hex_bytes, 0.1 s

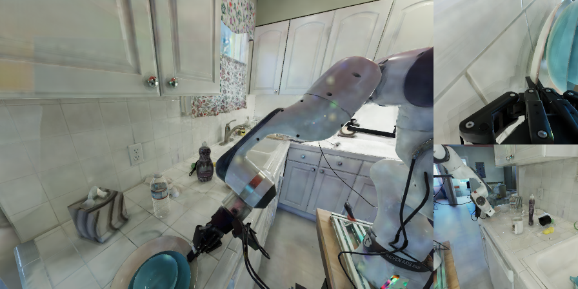R -66 462 295, -69 59 -42, -51 -81 -31, 4. Camera 489, 1 33 94, 100 -2 0

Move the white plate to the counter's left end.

8078007F18018127F2C65
